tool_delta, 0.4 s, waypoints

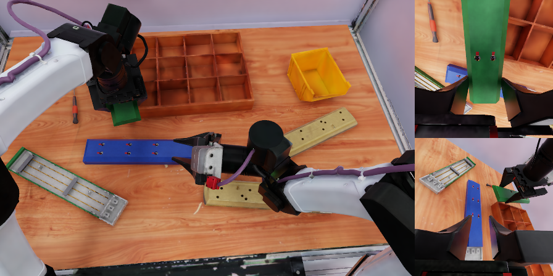R -50 562 264, -99 8 14, 6 -59 80, 35. L -186 579 395, -16 90 40, 95 2 32, 63. Camera 697, 2 89 46, 100 -2 0

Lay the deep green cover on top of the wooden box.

R495506512522516478501 L552539531487504520459
